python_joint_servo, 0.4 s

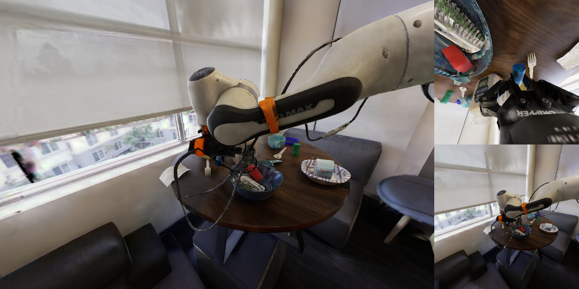R joints 29 41 -13 -65 -19 111 85, 760 190 69, 26 -35 -90, 84 54 3, 29. Camera 372 550 348, 69 -62 -38, -69 -72 -7
arm.servo_j([0.515, 0.718, -0.221, -1.128, -0.328, 1.935, 1.486])
arm.gripper.move(0.029)

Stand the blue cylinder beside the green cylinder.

arm.servo_j([0.513, 0.739, -0.221, -1.076, -0.321, 1.883, 1.455])
arm.gripper.move(0.000)
